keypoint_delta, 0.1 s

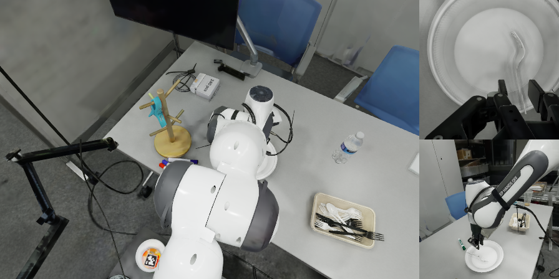R 160 965 541, 3 100 7, -86 -1 51, 32. Camera 1068, 0 87 50, 100 0 0

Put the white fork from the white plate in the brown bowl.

R499516521509499506497500503
